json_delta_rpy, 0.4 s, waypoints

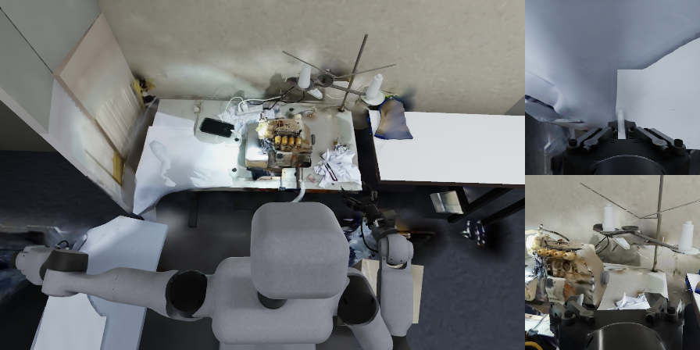R 419 -327 324, 92 25 -29, 26 -96 0, 88. L 143 884 14, -1 21 -98, -100 -6 0, 9. Camera -88 24 1335, 48 0 -88, 0 -100 0

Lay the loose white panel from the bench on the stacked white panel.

{"left": {"position": {"x": 21.6, "y": -34.6, "z": 109.9}, "rotation": {"roll": 3.2, "pitch": -8.5, "yaw": -1.0}, "grip": 0.00}}
